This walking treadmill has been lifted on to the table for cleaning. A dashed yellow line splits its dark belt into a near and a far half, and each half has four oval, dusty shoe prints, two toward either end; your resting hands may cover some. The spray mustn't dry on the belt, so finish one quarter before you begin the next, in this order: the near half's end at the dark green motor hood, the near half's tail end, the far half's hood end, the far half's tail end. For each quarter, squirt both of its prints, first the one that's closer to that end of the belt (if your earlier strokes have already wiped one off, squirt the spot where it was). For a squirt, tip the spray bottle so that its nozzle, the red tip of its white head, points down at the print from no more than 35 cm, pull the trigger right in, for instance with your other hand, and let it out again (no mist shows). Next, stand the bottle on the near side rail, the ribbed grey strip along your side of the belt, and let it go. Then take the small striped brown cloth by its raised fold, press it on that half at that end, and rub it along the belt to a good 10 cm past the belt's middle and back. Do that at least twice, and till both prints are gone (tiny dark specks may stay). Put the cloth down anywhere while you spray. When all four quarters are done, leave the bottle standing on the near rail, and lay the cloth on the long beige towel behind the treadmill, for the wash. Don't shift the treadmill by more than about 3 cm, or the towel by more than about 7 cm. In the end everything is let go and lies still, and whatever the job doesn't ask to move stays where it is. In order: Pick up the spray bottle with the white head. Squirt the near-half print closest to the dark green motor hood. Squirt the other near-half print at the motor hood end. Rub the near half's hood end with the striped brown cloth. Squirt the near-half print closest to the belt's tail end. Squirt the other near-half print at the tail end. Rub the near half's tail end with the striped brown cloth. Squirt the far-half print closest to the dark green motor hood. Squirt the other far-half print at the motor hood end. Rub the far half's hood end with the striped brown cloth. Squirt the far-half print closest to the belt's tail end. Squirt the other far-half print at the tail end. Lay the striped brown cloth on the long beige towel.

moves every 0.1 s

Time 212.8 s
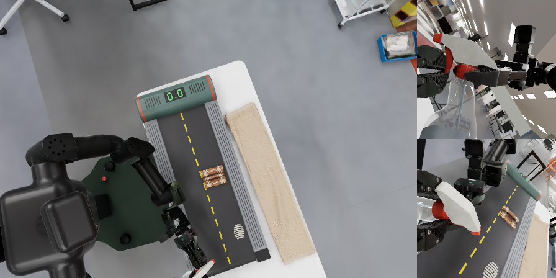C584 R489810153488564576581550470030e420742087 L497814150552485416430548448000e416801272

R506512492496502498490 L476463479493507496500
R506513492496502499490 L476463479493507496500
R506513492496502499490 L476463479493507496500
R506513492495502499490 L476463479492507495500
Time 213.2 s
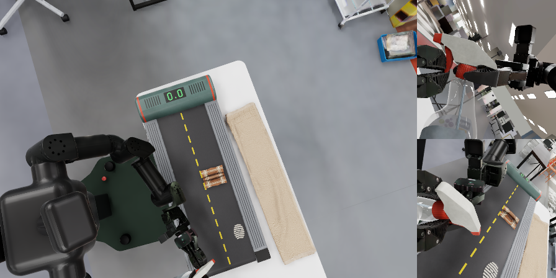C584 R489810153488564576581550470030e420742087 L497814150552486416430548448000e416801272

R505512492495502498490 L476462479492508495500
R506512492496502498490 L476462479492507496500
R506512491496502498490 L477462479493507496500
R506512491496502499490 L477462479493507496500
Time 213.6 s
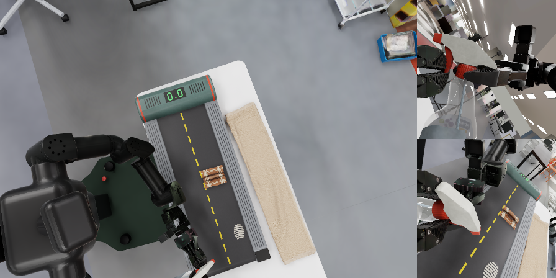C584 R489810153488564576581550470030e420742087 L497814150552486416429548448000e416801272

R505512492496502499490 L476462479493507495500
R505513492496502498490 L476463479493507495500
R505513492496502498490 L476463479493507495500
R505513492496502499490 L476463479492507496500
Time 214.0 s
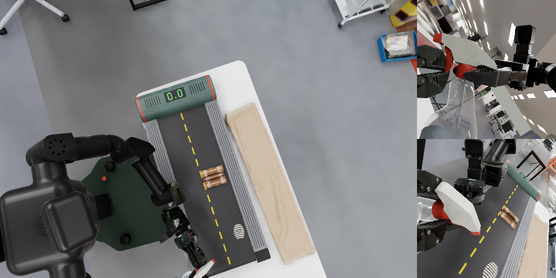C584 R489810153488564576581550470030e420742087 L497814150552486416430548448000e416801272

R506513492495502499490 L477463479492507496500
R506513492495502499490 L477463479492507496500
R506512492496502498490 L477462479493507495500
R506512492496502498490 L477462479493507495500
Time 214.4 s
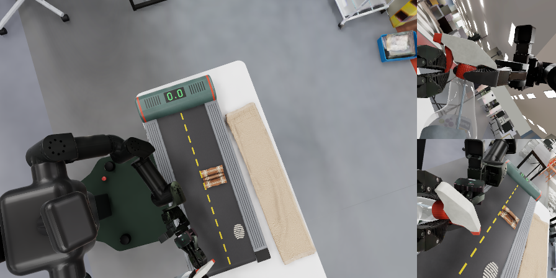C584 R489810153488564576581550470030e420742087 L497814150552486416429548448000e416801272

R505512492496502498490 L477462479492507496500
R505512492496502499490 L476463479492507496500
R505513492496502499490 L476463479493507496500
R497501489496502499490 L483473484493507496500
R488490486496502499490 L490483490492507495500
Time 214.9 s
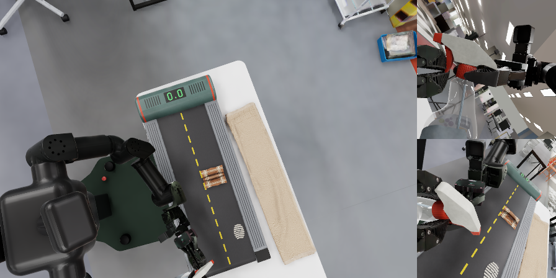C584 R487808152489565575581550469030e418742086 L495813149549482415428548449000e416801271

R485482486496501498490 L493486493494504496500
R484480489496500499490 L497489497497502498500
R485477498497496499490 L498489503497498498500
R487476506498492499490 L504496514498492499500
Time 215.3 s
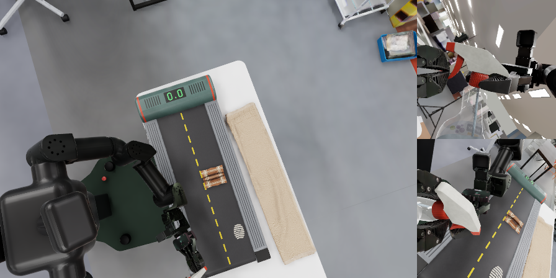C584 R480800149487568572582548469030e413740085 L494808149549475416431547446000e417800270

R496484517498488498490 L509505526498487500500
R505493523497486498490 L509505530497486500500
R509500528496484499490 L510506532497485501500
R513504527496485499490 L510505533496484500500
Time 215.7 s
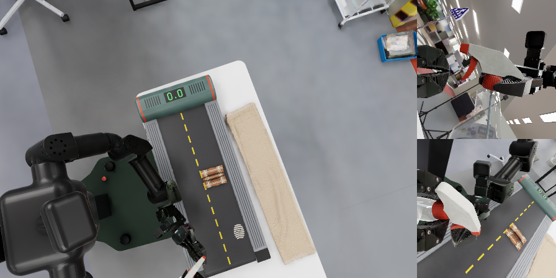C584 R482797159474572564588546485030e424740089 L498808161564471429444545430000e412803275

R513505527496485499490 L508505532496485500500
R511506522497487499490 L507507528498487501500
R508504517498491499490 L506506521499490501500
R507504513498493500490 L505505517499492500500
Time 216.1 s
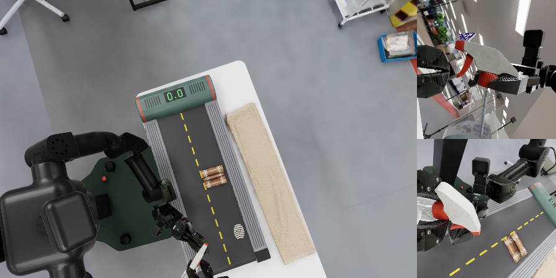C584 R486798167465575557590544497030e435740095 L500808170574468441455542421000e408806277

R506503511498493500490 L505505515499493500500
R505503510498494500490 L504506514499494501500
R505502508499496499490 L503505512499494501500
R504502507499496499490 L503505510500495500500
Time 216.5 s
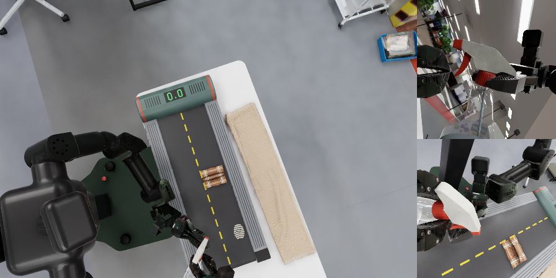C584 R488799171461576552590544503030e442740099 L502808175579466449462539416000e406807277

R503502503 L502504507
R502502504499498500490 L503504507501497500500
R503502504499497500490 L503504509500496501500
R503502506499496500490 L502503508500495501500
